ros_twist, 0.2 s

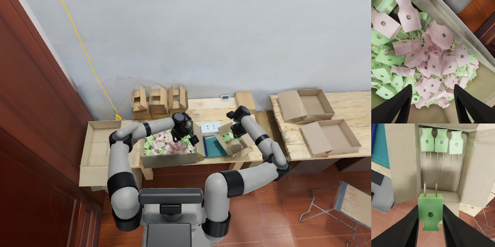R 438 -339 168, -2 7 -100, 51 -86 -7, 27. L 435 -11 146, -13 28 -95, -66 69 30, 52. Camera -163 -34 1239, 54 -2 -84, -2 -100 1

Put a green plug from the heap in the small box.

right_twist: {linear: {x: -0.003, y: -0.015, z: -0.002}, angular: {x: -0.01, y: -0.02, z: -0.06}}
right_gripper: {position: 0.004}
left_twist: {linear: {x: -0.002, y: -0.002, z: -0.004}, angular: {x: -0.01, y: 0.01, z: 0.01}}
left_gripper: {position: 0.052}
